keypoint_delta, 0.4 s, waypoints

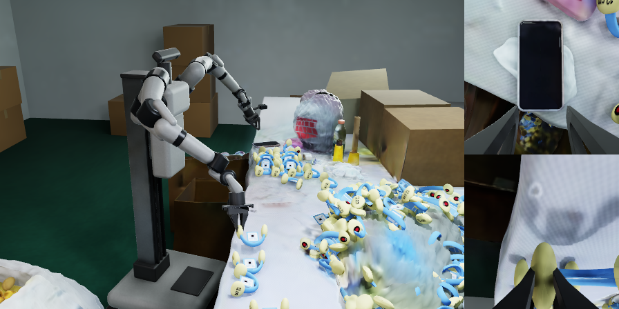R 26 753 1287, 8 92 -39, 98 0 19, 13. L 146 695 2370, 46 88 14, 30 -1 -95, 44. Camera 820, 0 34 94, 100 0 0

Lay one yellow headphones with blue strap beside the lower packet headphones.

R499504502507500503495500501 L500500500502500496499500504
